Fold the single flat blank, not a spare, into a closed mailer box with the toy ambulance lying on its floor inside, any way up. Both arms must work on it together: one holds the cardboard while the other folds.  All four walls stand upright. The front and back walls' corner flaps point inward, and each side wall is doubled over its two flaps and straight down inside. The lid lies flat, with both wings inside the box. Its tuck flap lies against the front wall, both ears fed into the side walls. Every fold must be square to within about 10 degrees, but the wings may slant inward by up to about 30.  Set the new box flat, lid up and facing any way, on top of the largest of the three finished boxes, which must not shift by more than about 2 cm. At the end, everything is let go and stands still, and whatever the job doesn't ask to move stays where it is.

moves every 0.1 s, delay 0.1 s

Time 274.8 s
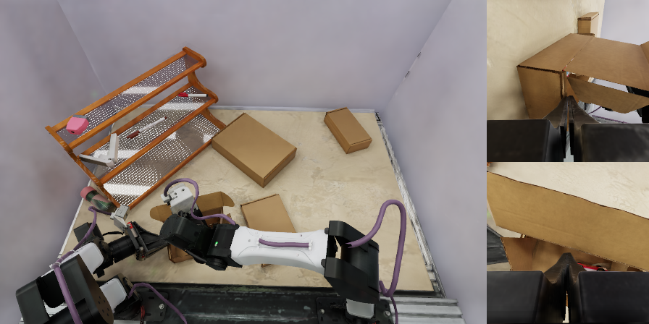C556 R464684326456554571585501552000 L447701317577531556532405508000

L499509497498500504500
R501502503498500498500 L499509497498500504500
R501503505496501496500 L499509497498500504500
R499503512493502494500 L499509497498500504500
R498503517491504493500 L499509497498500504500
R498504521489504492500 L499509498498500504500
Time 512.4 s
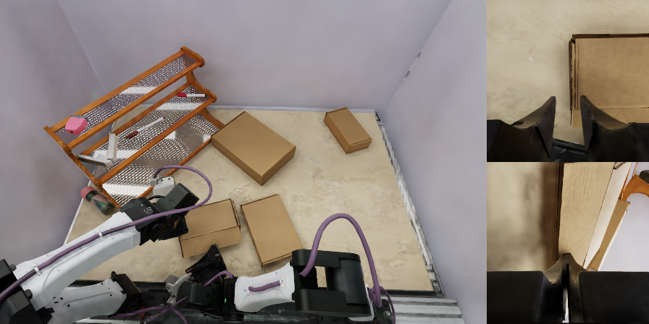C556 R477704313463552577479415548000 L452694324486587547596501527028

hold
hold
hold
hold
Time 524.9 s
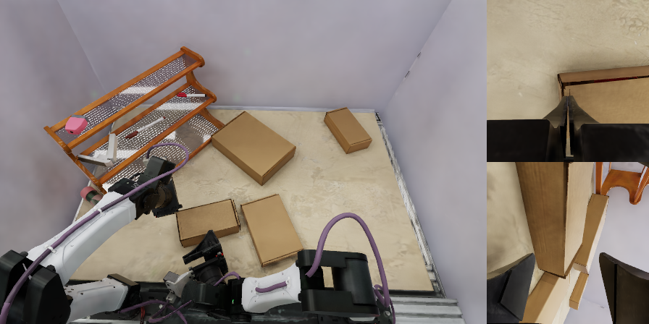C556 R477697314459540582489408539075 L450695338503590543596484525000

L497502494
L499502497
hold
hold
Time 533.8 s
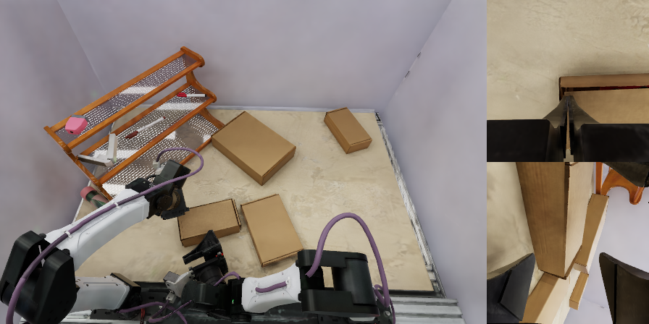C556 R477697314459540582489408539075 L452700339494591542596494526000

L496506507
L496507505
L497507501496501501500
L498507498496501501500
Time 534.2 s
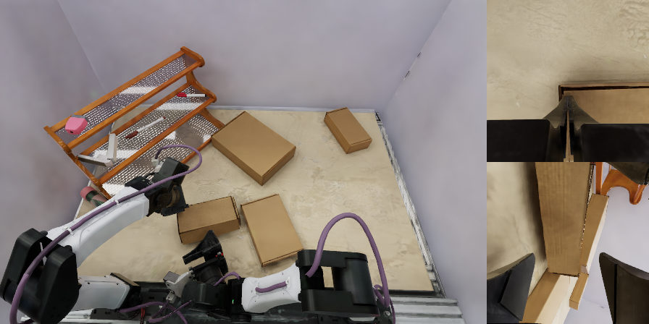C556 R477697314459540582489408539075 L451699342494590544596493527000

L498507495495502501500
L499507493495502500500
L499507493494502500500
L499507493494502500500
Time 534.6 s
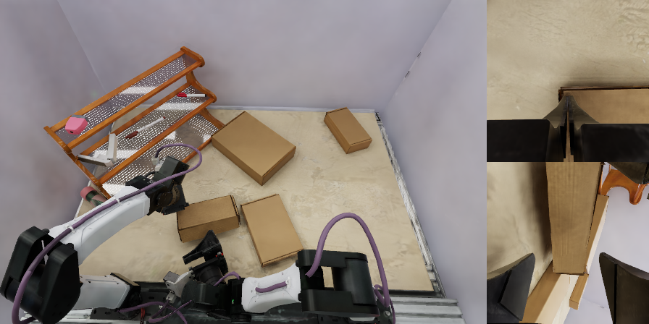C556 R477697314459540582489408539075 L451699343493589545596493528000

L499506492495501500500
L499506491495501500500
L499506490495501500500
L499506490495501500500
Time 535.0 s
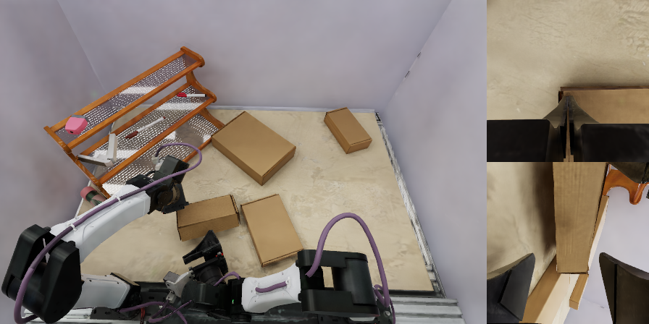C556 R477697315459540582489408539075 L451700344493589545596494527000

L499506490495501500500
L499506490495501500500
L499505491495501500500
L499505491496501500500
L499505491496501500500
R498500502 L499505491496501500500
R497499505 L499505491496501500500
R496499509501500501500 L499505491496501500500
R494499511 L499505491496501500500
R494499513 L499505491496501500500
R493499512 L499505491496501500500
R493498510502498500500 L499505491496501500500
R493497510 L499505491496501500500
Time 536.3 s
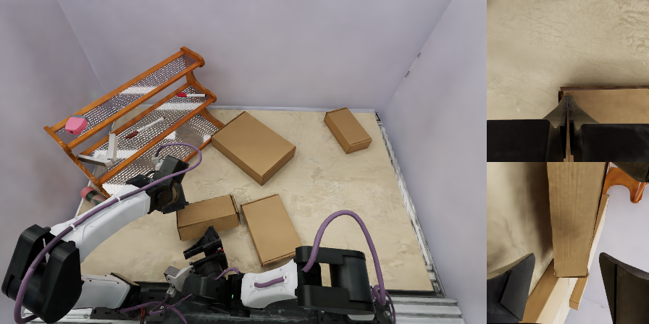C556 R477697318460539583490408539075 L451700344493589545596494527000

R493498510 L499505491496501500500
R495499508 L499505491496501500500
R496499505 L499505491496501500500
R496499502 L499505491496501500500
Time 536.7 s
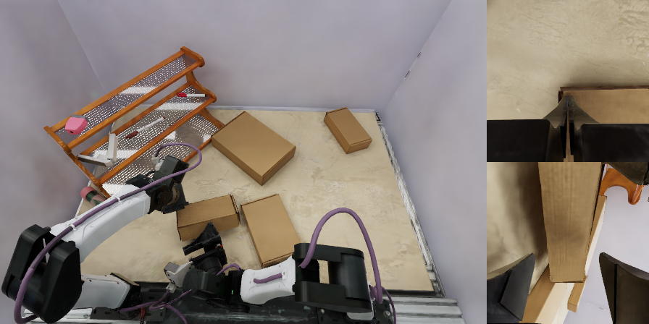C556 R477697320460538583490408538075 L451700344493589545596494527000

R496500501 L499505491496501500500
R497500501 L499505491496501500500
R497500501 L499505491496501500500
R498500501 L499505491496501500500
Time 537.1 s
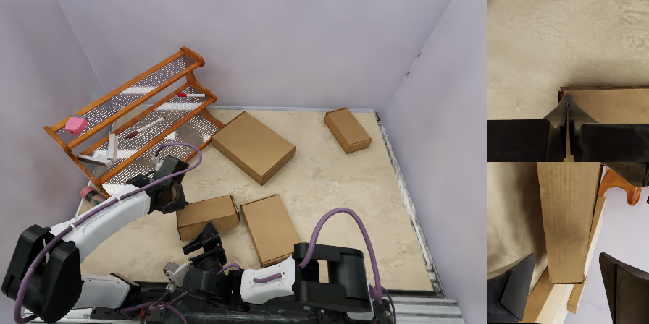C556 R476697321459538583490408537075 L451700344493589545596494527000

L499505491496501500500
L499505491496501500500
L499505491496501500500
L499505491496501500500
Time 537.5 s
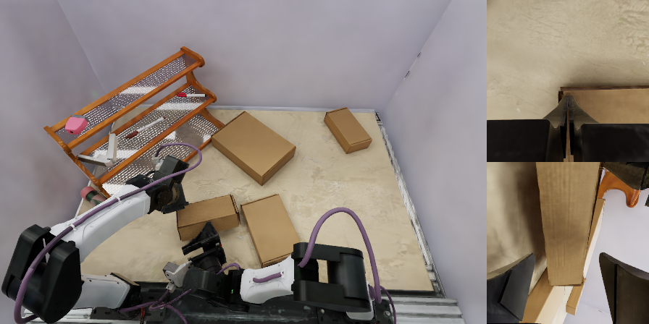C556 R476697321458538583489408537075 L451700344493589545596494527000

L499505491496501500500
L499505491496501500500
L499505491496501500500
L499505491496501500500
R499501502 L499505491496501500500
R498502504 L499505491496501500500
R496503509 L499505491496501500500
R493504513 L499505491496501500500
R491503516 L499505491496501500500
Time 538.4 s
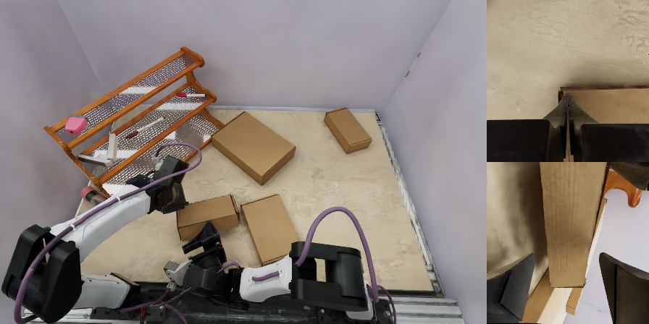C556 R476698322459538583488408537075 L451700344493589545596494527000

R490503516 L499505491496501500500
R490502516 L499505492496501500500
R490501514 L499505491496501500500
R491500510 L499505491496501500500
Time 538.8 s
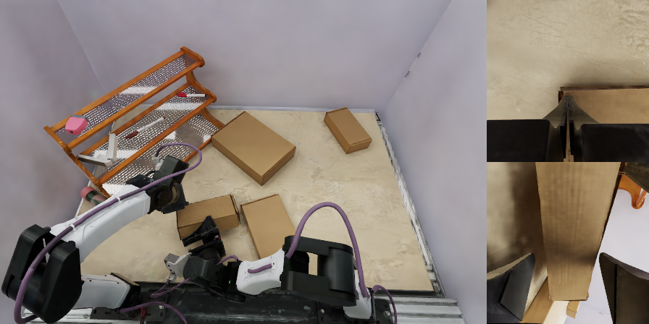C556 R475701328460539583488408537075 L451700344493589545596494527000

R492499508 L499505491496501500500
R492499507 L499505491496501500500
R492499508 L499505491496501500500
R493499508 L499505491496501500500
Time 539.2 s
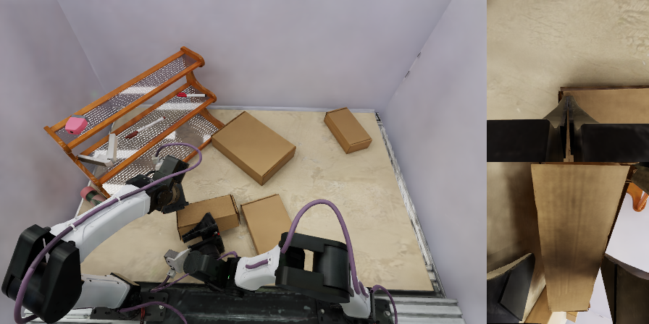C556 R474702330459539583488408537075 L451700344493589545596494527000

R494499508 L499505491496501500500
R494499507 L499505491496501500500
R495498505 L499505491496501500500
R495497503 L499505491496501500500
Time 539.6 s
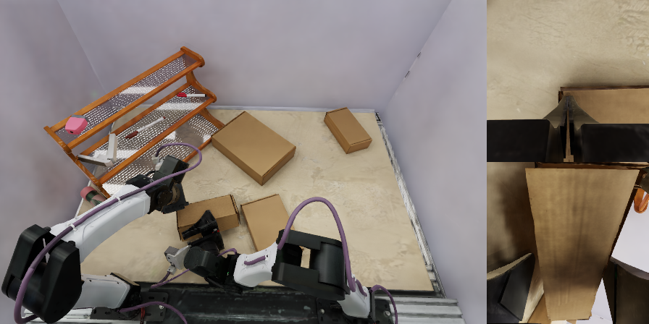C556 R473703333459539583488408538075 L451700344493589545596494527000

R496496501 L499505491496501500500
R496496500 L499505491496501500500
R496496500 L499505491496501500500
R496496500 L499505491496500500500
R497497500 L499505491496500500500
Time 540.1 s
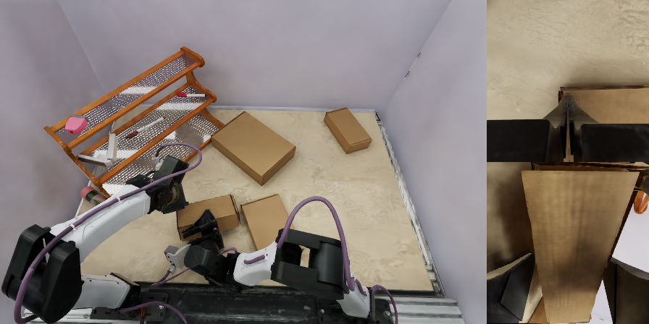C556 R473703334459539583488408537075 L451700344493589545596494527000

R497497500 L499505491496500500500
R499499499 L499505491496501500500
R499499499 L499505491496501500500
L499505491496501500500
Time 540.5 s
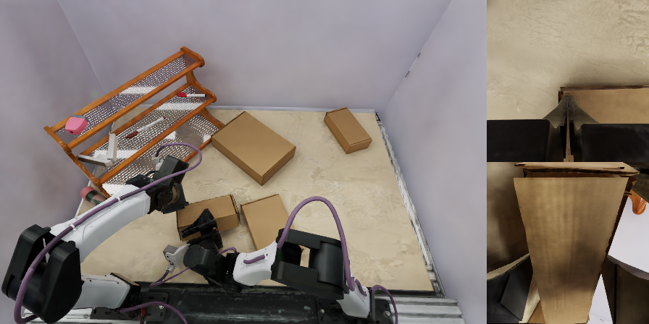C556 R472702334458538583489408537075 L451700344493589545596494527000

L499505492496500500500
L499505491496500500500
R500500500500501500494 L499505491496500500500
R500500500500501500494 L499505491496501500500
R501500500500501500493 L499505491496501500500
R502502500 L499505491496501500500
R503502500 L499505491496500500500
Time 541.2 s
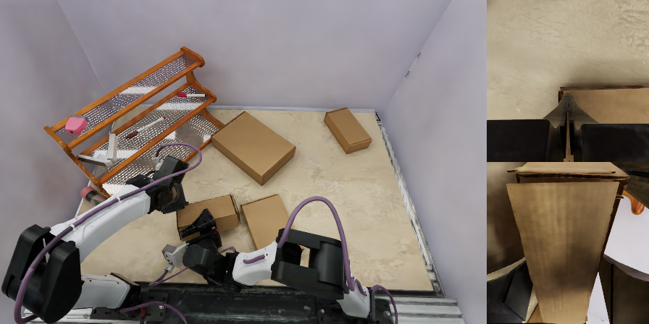C556 R472702334458538583490408537069 L451700344493589545596494527000

R503502500 L499505491496500500500
R503502500 L499505491496500500500
R503502500 L499505491496501500500
R503502500500501499494 L499505491496501500500
R503502500500501499494 L499505491496500500500
R503502500500501499489 L499505492496500500500
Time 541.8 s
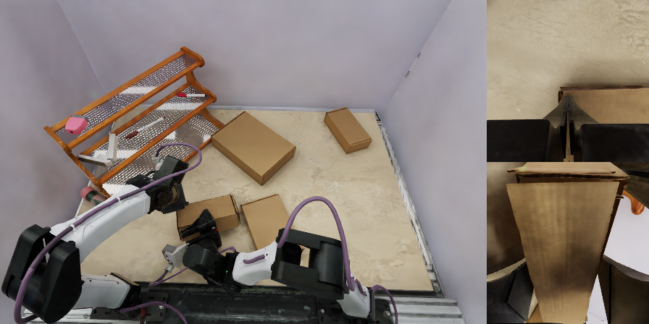C556 R472702334458538583490408537065 L451700344493589545596494527000

R503502501500501499489 L499505491496500500500
R502502500500501499489 L499505491496501500500
R502502500500500500493 L499505491496501500500
L499505491496500500500
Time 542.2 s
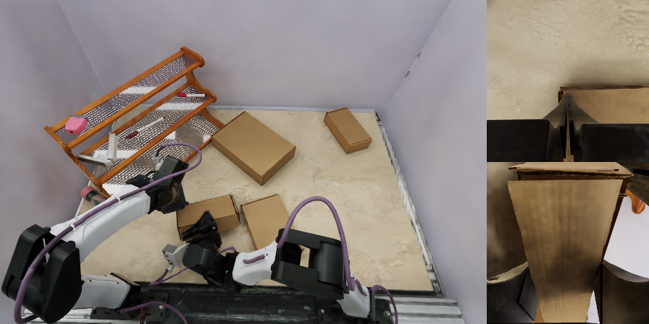C556 R472702334459538583490408537051 L451700344493589545596494527000

L499505492496500500500
L499505491496500500500
L499505491496500500500
R500501500500500500494 L499505492496500500500
R500501500500500500494 L499505491496501500500
R500501500500500500494 L499505492496501500500
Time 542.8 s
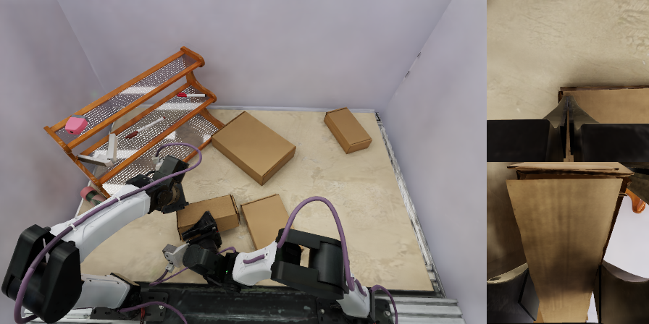C556 R472702334459538583490408537050 L451700344493589545596494527000

R500501500500500500504 L499505492496500500500
L499505492496500500500
L499505492496500500500
L499505492496500500500
L499505492496500500500
L499505492496500500500
L499505492496500500500
L499505492496500500500
L499505492496500500500
L499505492496500500500
L499505492496501500500
L499505492496501500500
L499505492496500500500
L499505492496500500500
L499505492496500500500
L499505492496500500500
L499505492496500500500
L499505492496500500500
L499505492496500500500
L499505492496500500500
L499505492496500500500
L499505492496501500500
L499505492496501500500
L499505492496500500500
L499505492496500500500
L498503492495500500500
L498501493495501500500
L496497495495501501500
L495492497495501501500
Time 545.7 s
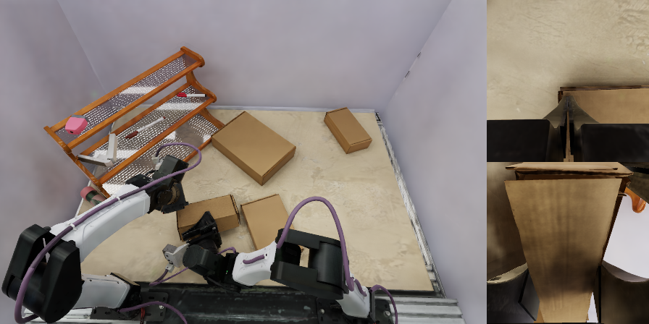C556 R472702334459537583491408537050 L451700344494589544596493527000

L494482496495501502500
L492472496496501502500
L492459496498501502500
L493448501
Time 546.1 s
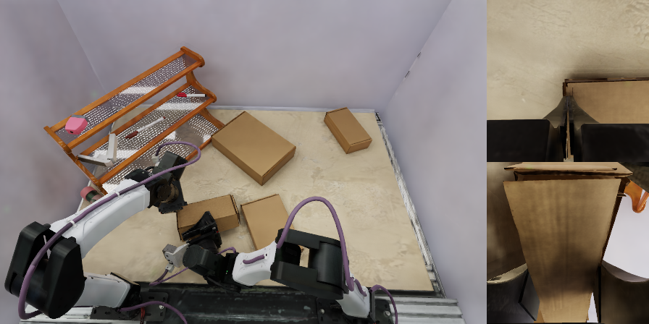C556 R472702334459537583491408537050 L450698341493593536597497526000

R500500499 L488445498505500500500
L482447491507500499500
R501497499 L473456480507501499500
R501494500499500499500 L471462476507501499500
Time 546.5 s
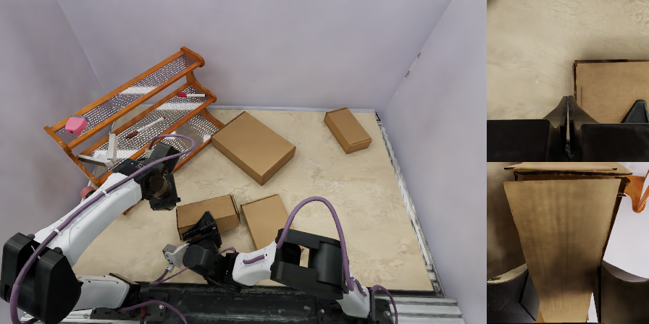C556 R472702334459537583491408537050 L446688338493594533597498526000

R501493500 L475470479507502499500
R501490500 L478478481506502500500
R501488499 L482484484505502501500
R501487499 L484486488505501501500
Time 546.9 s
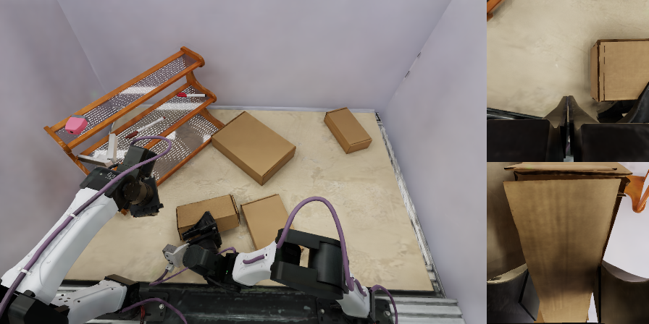C556 R472702334459537583491408537050 L439681330494594535597496526000

R500486499 L486486491506501501500
R500485500 L488486494506501500500
R500485500 L490486497507500500500
R500485500 L493487500507500500500
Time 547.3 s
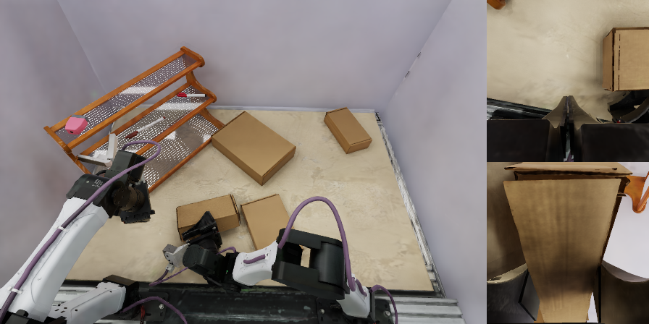C556 R472702334459538583490408537050 L435679326494594534597497526000

R499484500 L493488502507500501500
R499483500 L492487502508499501500
R498483500 L490487502508499501500
R498482500 L491486503509499500500
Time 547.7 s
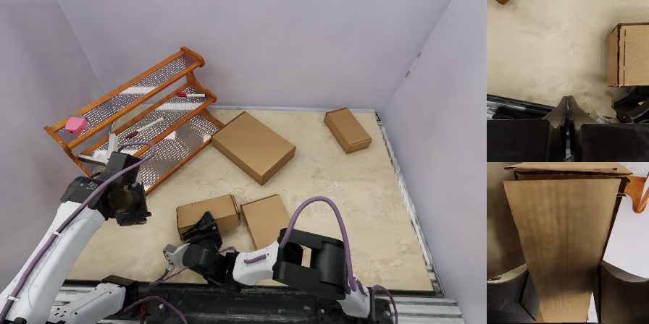C556 R473702334459539583489408538050 L433679324494594534597497526000

R498483500 L493487504509499500500
R498483500 L496489506508500501500
R498483500 L497490507507500501500
R498483501 L497490507507500501500
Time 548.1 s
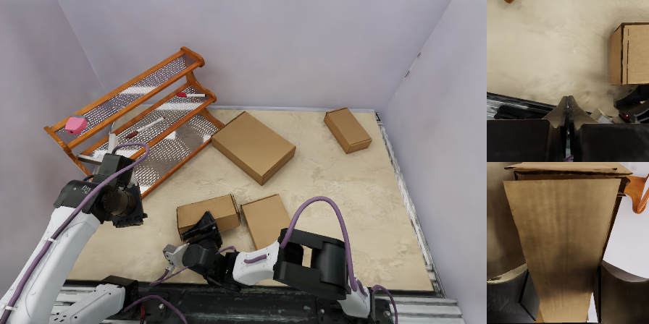C556 R473702334460539583488408538050 L432678323495594535596496526000

R498484501 L497490508507500501500
R497486501501500504500 L498491508507499501500
R495487501501500505500 L498492508507499501500
R494488501502500506500 L498493508505499501500
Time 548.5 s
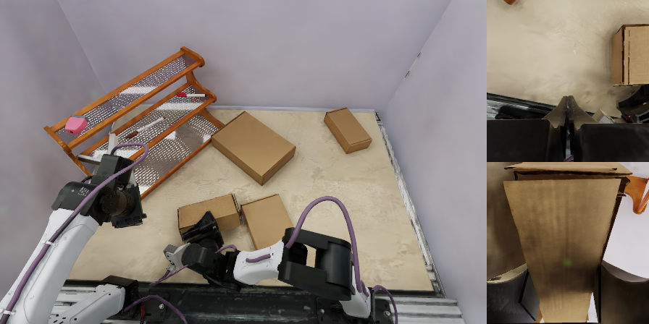C556 R473701333461542582485409539050 L432677323495593537597495526000

R495489502502501506500 L498495507504499501500
R495490502502501506500 L498497506
R496491502501501505500 L498497504
R497492502501501504500 L499498503
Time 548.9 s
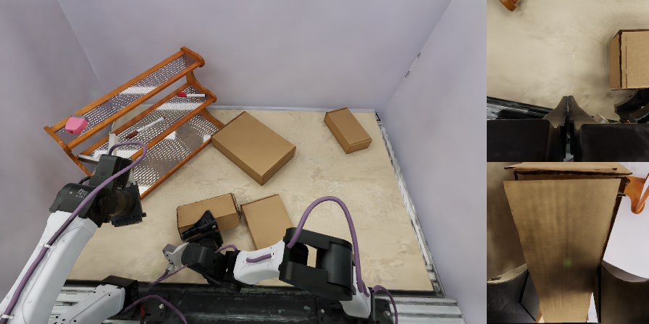C556 R473699333460541582486409538050 L431676324495592540596494526000

R498495501 L499498502
R499498500
hold
R502502501
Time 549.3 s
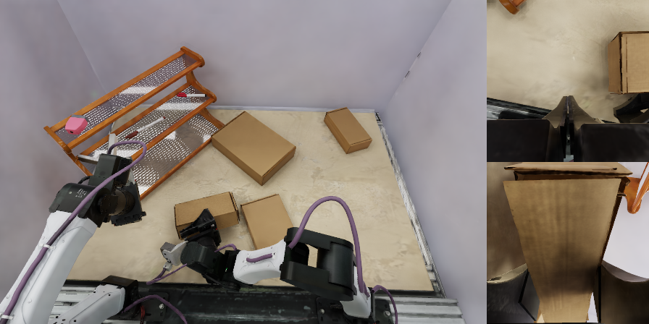C556 R472697334459538582490408538050 L431675325494591541596495526000

R502502501
R502502500
R502502500
R502502500
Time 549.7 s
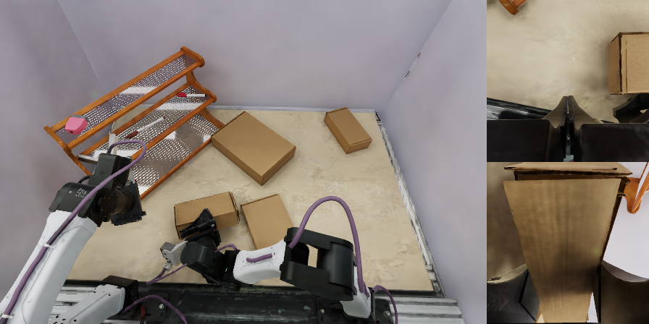C556 R472697334459538583490408538050 L431675325494591541596495526000

R502502501
R502502500
R502502500
R501502500
R501502500
R501502500
R502498500
R502494500500499497500
R502482500500499497500
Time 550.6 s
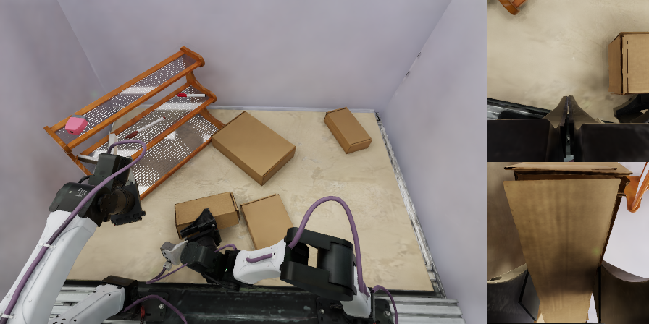C556 R472697334459538583490408538050 L431675325494591541596495526000

R502470500499499497500
R500457501
R498451501
R498456504500497499500
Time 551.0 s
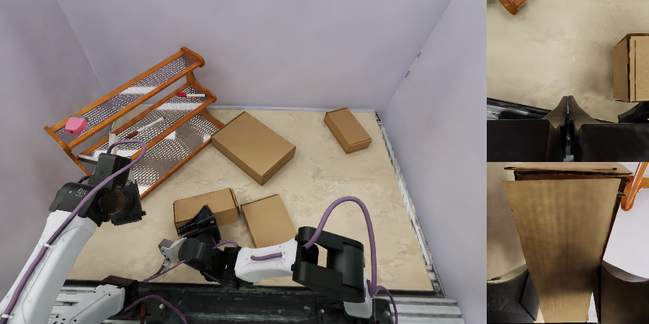C556 R472689334459538583490408538050 L431675325494591541596495526000

R500464507500496498500
R506479520500493497500
R508489532499489496500
R511496539499487496500
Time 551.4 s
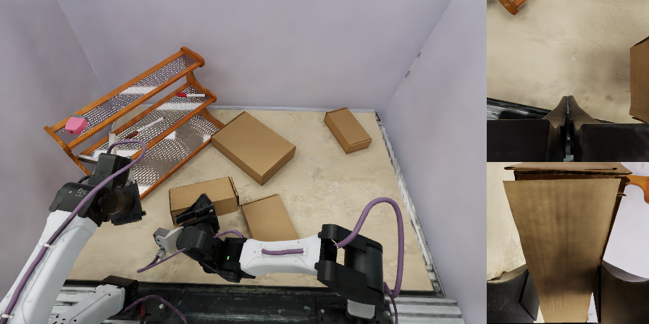C556 R472676338458536583493407537050 L431675325494591541596495526000

R513501540499485496500
R507505526500485497500
R503506523500484498500
R502504525500483499500
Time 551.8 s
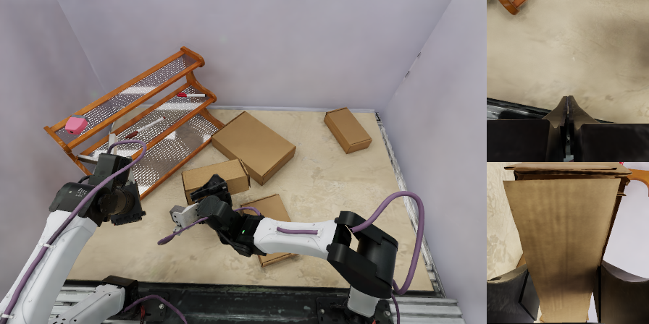C556 R480676352456538581489408538050 L431675325494591541596495526000

R500502520500485500500
R505500526501485500500
R506499527501485500500
R503499521501485500500
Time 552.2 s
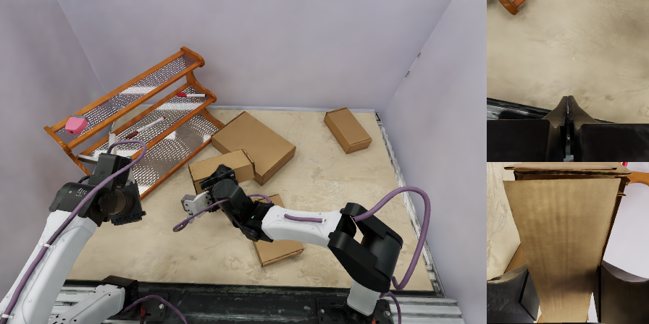C556 R484677361451540577486409538050 L431675325494591541596495526000

R504499524501485500500
R504499526501484500500
R500499521501485501500
R501498526502485501500
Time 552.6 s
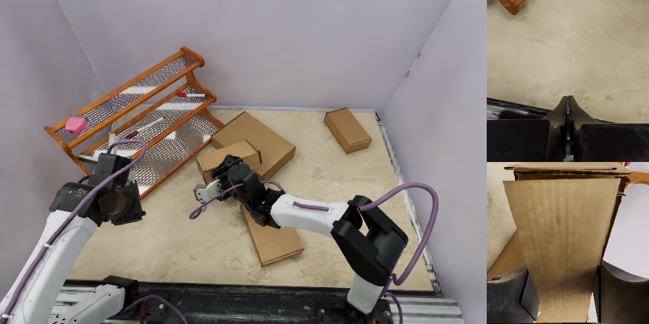C556 R490677371446541574483409539050 L431675325494591541596495526000

R500497529502484501500
R495497524502484502500
R497501529501484501500
R499508530500484500500
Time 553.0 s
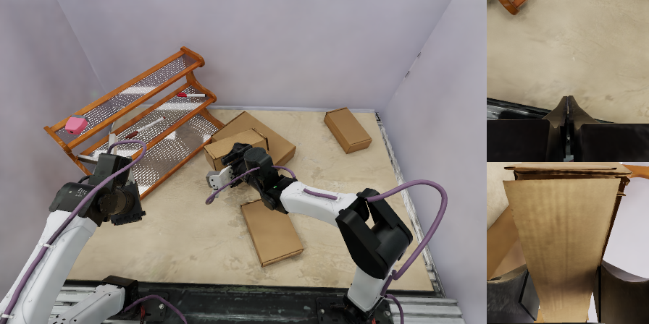C556 R496675381442539571483409537050 L431675325494591541596495526000

R495510524500485499500
R499512527499485499500
R501513527499484498500
R498513523498485498500
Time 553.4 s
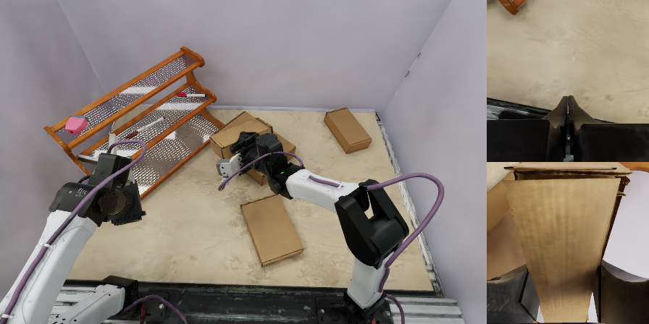C556 R500674391438538568482408535050 L431675325494591541596495526000

R501514526498485498500
R502516525498485498500
R499516522498485498500
R500517520497486499500
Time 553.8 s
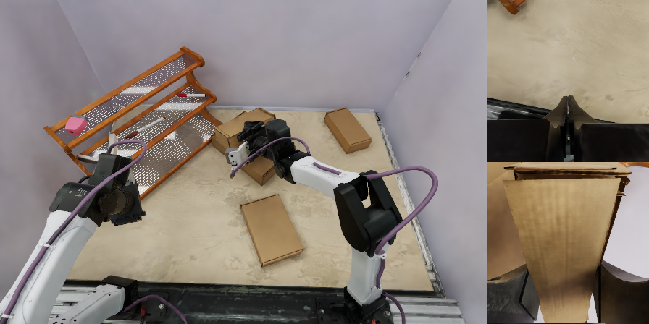C556 R504673401434537565481408533050 L431675325494591541596495526000

R499517515497487499500
R496515512498487499500
R495515509498488499500
R494515504498489499500
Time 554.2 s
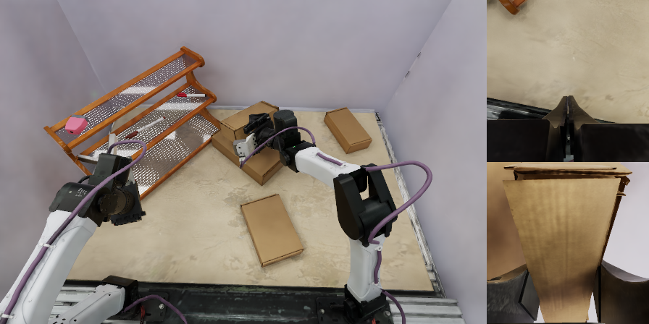C556 R507673409431537562479408532050 L431675325494591541596495526000

R493519501498491499500
R493521500498492499500
R492522500498492500500
R492523499498493500500
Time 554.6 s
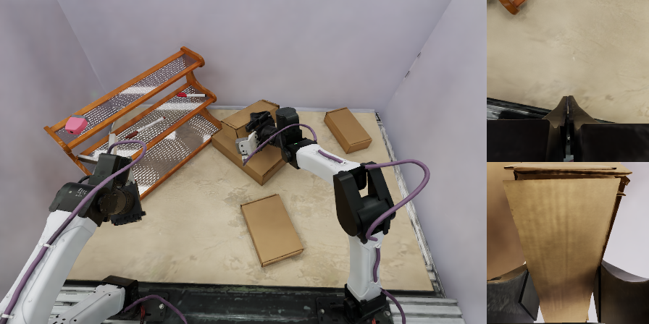C556 R508674411430538561478408532050 L431675325494591541596495526000

R493521499499493500500
R493519498500493500500
R493517498500493500500
R493516497500493500500
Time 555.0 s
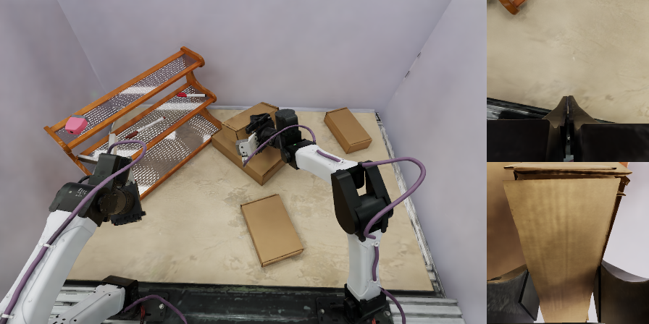C556 R508677411430539560478408533050 L431675325494591541596495526000

R493516497499493500500
R493516497499493501500
R493516497499493501500
R493516497499493501500
R494514497499494500500
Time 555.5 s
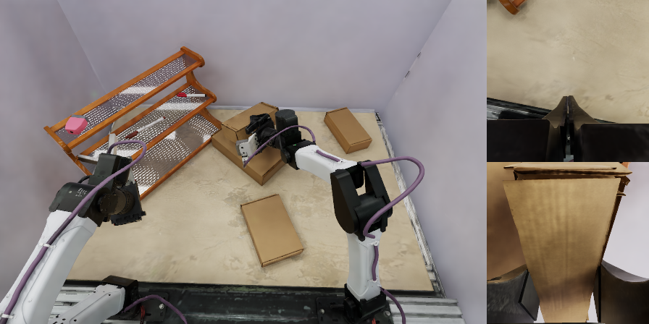C556 R508678411430539559478408533050 L431675325494591541596495526000

R495509496500495500500
R496502497501497500500
R497498497
R499500498
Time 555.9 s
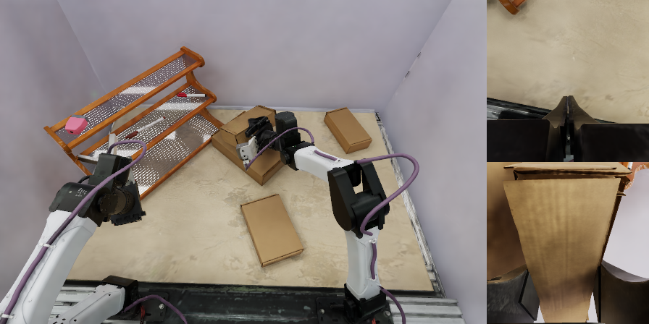C556 R507681411427539556476408532050 L431675325494591541596495526000

R500502498
R501503498
R501502498
hold
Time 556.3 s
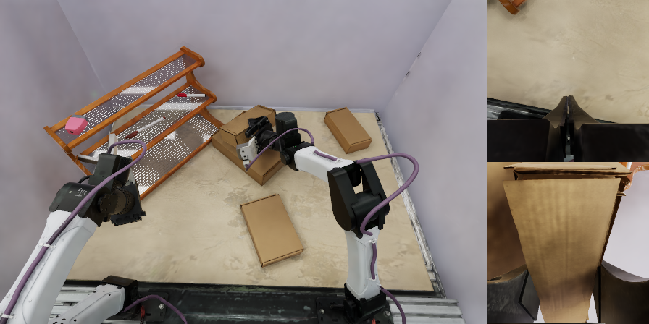C556 R506681410427538556476408532050 L431675325494591541596495526000

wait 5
R500501500500499500500
R500502500500498500500
R499506500500496500500
R499509499500495500500
R499512499500494501500
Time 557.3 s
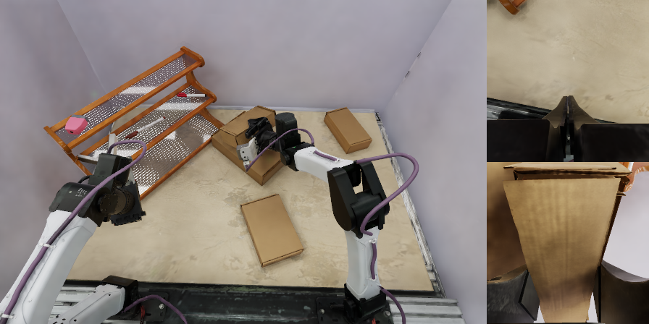C556 R506681410426539555476408531050 L431675325494591541596495526000

R500516500499496500500
R500519501499497500500
R500519501
R499518500
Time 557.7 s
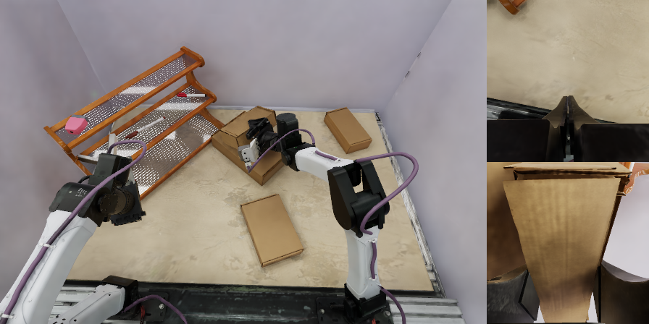C556 R507683410425538554475408531050 L431675325494591541596495526000

R500515500
R500512501
R499510501
R499510501
